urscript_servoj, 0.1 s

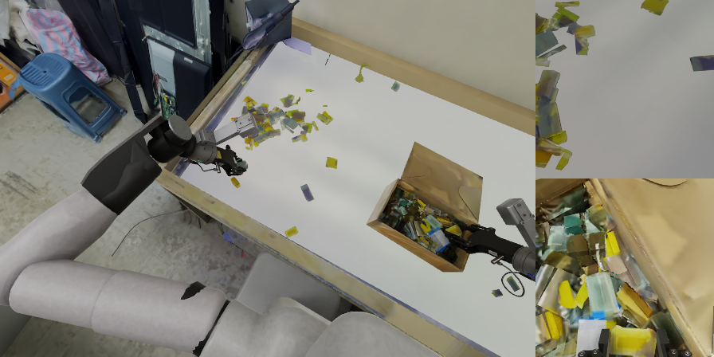R joints 116 75 -123 -103 64 37 37, 449 -240 73, 32 48 -82, 83 -56 -1, 42. L joints -81 108 87 -117 -50 41 -48, 334 377 62, 36 -34 -87, -68 -73 0, 29. Camera 108 162 747, 31 17 -94, 49 -87 1
servoj([2.0168, 1.3073, -2.1517, -1.7983, 1.1231, 0.6377, 0.6537]) # right
rq_move(105) # right
servoj([-1.4054, 1.8777, 1.5098, -2.0415, -0.8751, 0.7116, -0.8424]) # left
rq_move(151) # left

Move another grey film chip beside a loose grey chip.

servoj([2.0161, 1.3085, -2.1528, -1.7964, 1.1192, 0.6351, 0.6542]) # right
rq_move(255) # right
servoj([-1.4019, 1.8534, 1.5126, -2.0396, -0.8628, 0.6997, -0.8518]) # left
rq_move(255) # left
